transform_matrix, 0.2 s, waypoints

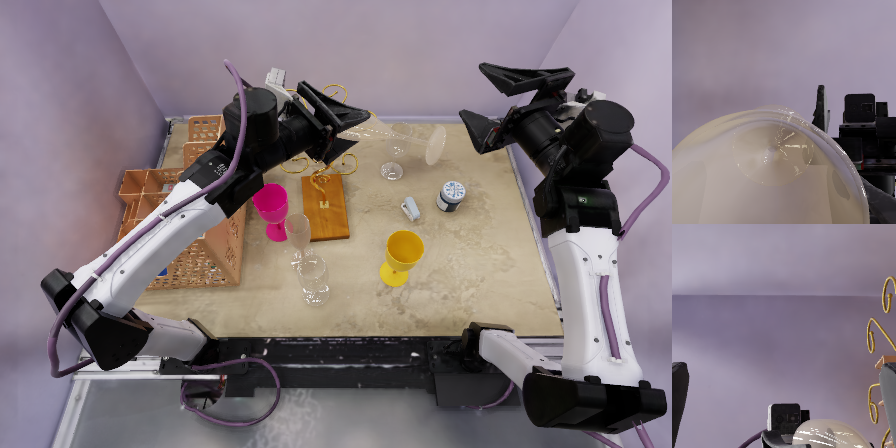R 349 -230 470, 94 34 0, 0 0 -100, 87. L 324 -26 422, 67 -72 -15, -4 -23 97, 55. Camera -112 11 859, 48 -1 -88, 0 -100 0
right matrix: 0.339 0.001 0.941 0.349 -0.941 0.005 0.339 -0.230 -0.004 -1.000 0.002 0.470; gripper: 0.087
left matrix: 0.738 -0.038 0.674 0.324 0.649 -0.233 -0.724 -0.026 0.185 0.972 -0.147 0.422; gripper: 0.055

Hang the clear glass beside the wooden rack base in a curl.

right matrix: 0.339 0.000 0.941 0.349 -0.941 0.005 0.339 -0.230 -0.005 -1.000 0.002 0.470
left matrix: 0.684 -0.027 0.729 0.340 0.726 -0.082 -0.683 -0.020 0.078 0.996 -0.037 0.461; gripper: 0.040
